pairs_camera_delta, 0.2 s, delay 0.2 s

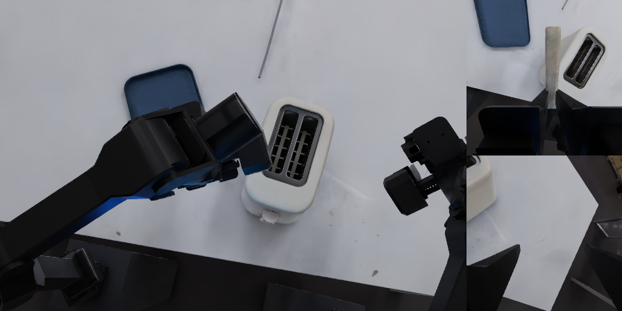R 333 1 653, 25 -27 93, 79 -50 -35, 85. L -25 18 652, 23 6 97, 94 -27 -20, 8. Camera 917, 0 -27 -96

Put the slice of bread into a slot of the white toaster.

R: position x=+0 y=+0 z=+0 rotation rx=+0.1 ry=+0.0 rz=+0.1 grip=+1 | L: position x=+24 y=-14 z=-2 rotation rx=+3.1 ry=+0.6 rz=+7.2 grip=-1
